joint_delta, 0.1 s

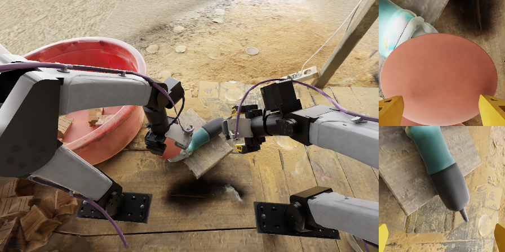R joints 22 67 32 -20 -20 -80, 242 -103 269, 37 51 -78, 84 17 51, 91. L joints -30 89 51 -53 4 75, 203 131 227, -6 -4 -100, -96 27 4, 65. Camera -79 8 751, 56 7 -82, 8 -100 -4

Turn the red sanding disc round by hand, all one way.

R500500500500500500501 L499484521473507109501
